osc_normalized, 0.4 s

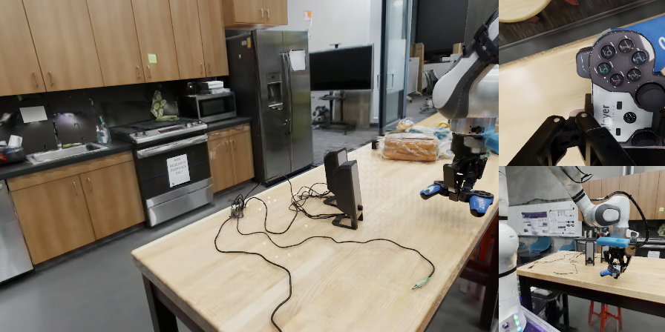R 403 -286 60, 1 1 -100, 11 99 1, 51. Camera 66 550 413, 81 -50 -30, -54 -84 -8

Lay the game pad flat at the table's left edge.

[-0.001, -0.001, -0.002, 0.000, 0.000, 0.000, 0.75]
